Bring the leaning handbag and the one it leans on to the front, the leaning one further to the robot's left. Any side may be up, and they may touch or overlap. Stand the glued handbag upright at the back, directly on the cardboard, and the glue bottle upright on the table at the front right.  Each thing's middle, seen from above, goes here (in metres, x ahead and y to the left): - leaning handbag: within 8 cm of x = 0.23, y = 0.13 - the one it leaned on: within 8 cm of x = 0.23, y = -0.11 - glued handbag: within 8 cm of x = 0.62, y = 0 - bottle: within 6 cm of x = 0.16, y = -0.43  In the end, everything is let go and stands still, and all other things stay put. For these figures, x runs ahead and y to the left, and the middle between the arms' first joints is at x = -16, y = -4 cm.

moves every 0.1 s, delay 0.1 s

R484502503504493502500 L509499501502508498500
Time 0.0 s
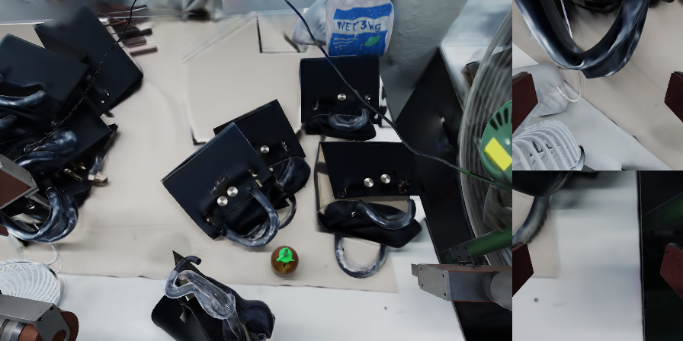C563 R588664269501596528600500497084e602651195 L375645294498600500576502565084e395629244

R470504505508486504500 L517499503504515496500
R452507504513479508500 L526498503506522494500
R440509504517475510500 L532497501507526493500
R434508499519475512500 L536496499508528493500
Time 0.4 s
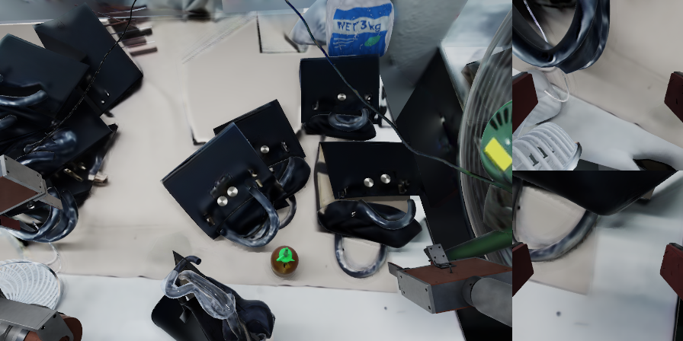C563 R573666273485590541598507521084e600653185 L383643294506600506590493542084e397630243

R433505494519476513500 L537495498508530492500e498507493
R437500488520477513500 L537494496507531493500e494506495
R440496485521477512500 L536493494507531494500
R448493484519479510500e513493462 L537492493507530493500
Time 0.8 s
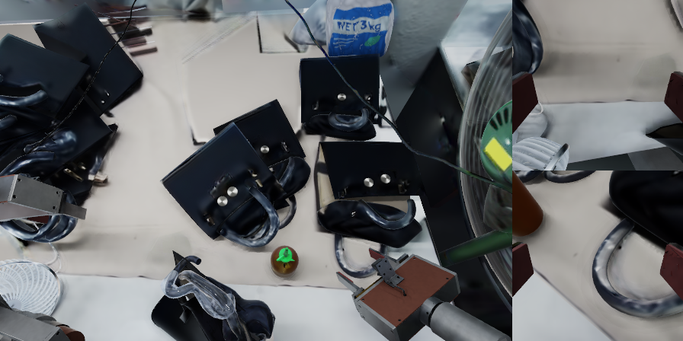C563 R544666272453569555581510558084e597655163 L399641292520597510598480496084e397632241

R456491484517481509500e514493475 L537491492507530493500
R463495490513485506500 L538489490506531493500e492501501
R467500497509489505500 L538489489506531493500e487501503
R482500500505494502500 L536488488506531494500
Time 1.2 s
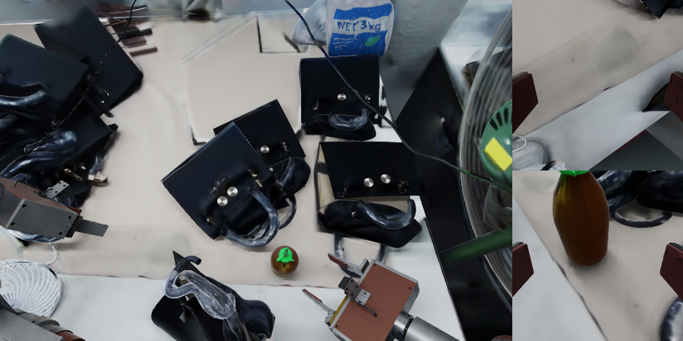C563 R525664268432550554563502578084e600653153 L415637288534594505582472450084e398632241

R496499499 L538487488506531494500
L539486487506531494500e494494508
L538485486505531493500e488493511
L536485486505531493500
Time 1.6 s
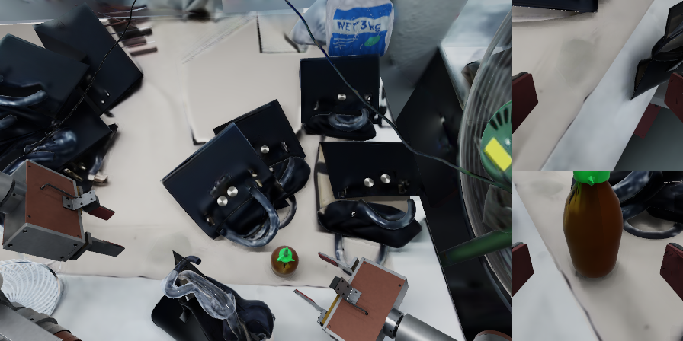C563 R522664268430548552560500580084e599654154 L431632282543590493546472416084e397630243

L538484486505531494500
L539484485505531494500e498485516
L539483485504531493500e493483518
L537484485504530493500
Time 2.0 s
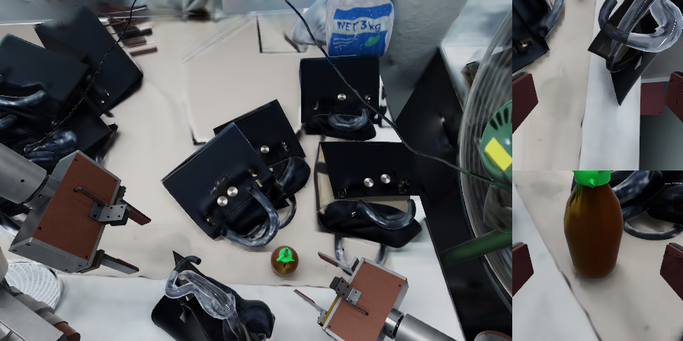C563 R522664268430548552560500580084e599654154 L447626275544587477498476403084e397625249

L538483485504530493500
L536486486503527493500e503478517
L533488486503524494500e497478518
L527496488502519495500
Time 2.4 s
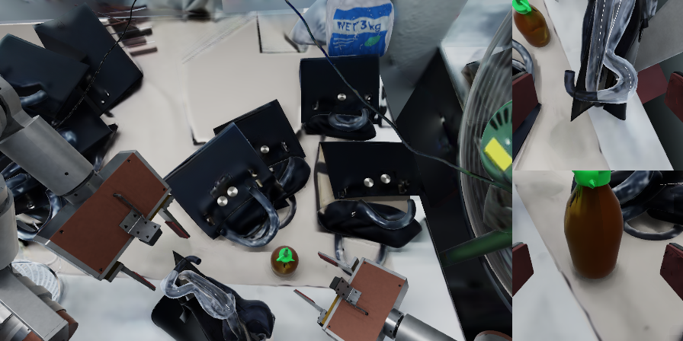C563 R522664268430548552560500580084e599654154 L463620268539584463455482413084e400617255

L525502488501515496500
L514503493501507498500e497495505
L505500499e491496505
L500499503
